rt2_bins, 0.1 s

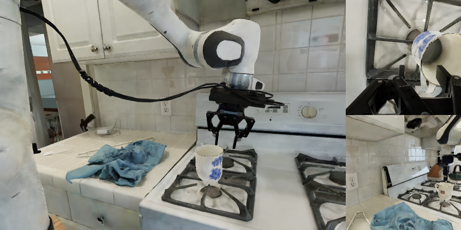R 501 -177 148, -4 14 -99, -42 90 15, 46. Camera -29 -453 377, 72 66 -22, 67 -74 -6

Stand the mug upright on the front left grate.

0 126 127 130 129 128 127 51
